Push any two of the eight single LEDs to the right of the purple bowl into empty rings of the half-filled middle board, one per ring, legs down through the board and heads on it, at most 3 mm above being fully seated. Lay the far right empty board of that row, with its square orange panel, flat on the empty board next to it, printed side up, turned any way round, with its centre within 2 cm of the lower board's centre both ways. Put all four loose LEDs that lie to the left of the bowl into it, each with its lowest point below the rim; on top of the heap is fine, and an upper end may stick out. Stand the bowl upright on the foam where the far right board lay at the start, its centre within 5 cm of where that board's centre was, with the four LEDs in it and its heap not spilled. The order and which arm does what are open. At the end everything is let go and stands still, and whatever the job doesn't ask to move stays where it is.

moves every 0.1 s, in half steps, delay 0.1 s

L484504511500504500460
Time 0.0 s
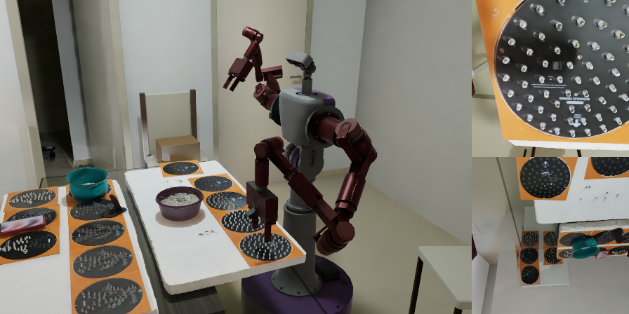C520 R487608801447581474536494407092e536605889 L522692578501600498463502593092e581674547

L470506515500504500460
L439512536500510500460e457468497
L413518553500516500467e436458503
L400520557498520500483
L397520562500520500494
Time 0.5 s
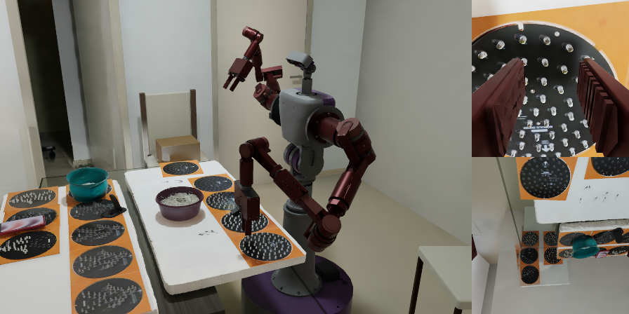C520 R487608801447581474536494407092e536605889 L506696589500600499474501597029e570669550

L399520563500518500500
L399520561500518500500e422470541
L399520563500518500500e423468547
L402518559500518502500
L430512540500514500500
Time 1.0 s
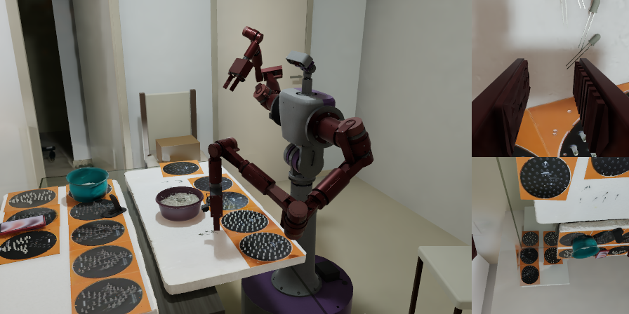C520 R487608801447581474536494407092e536605889 L479702608500600500494499600025e549664562

L455508524500506500500
L479502508
L495500495
L500500490
L502500489
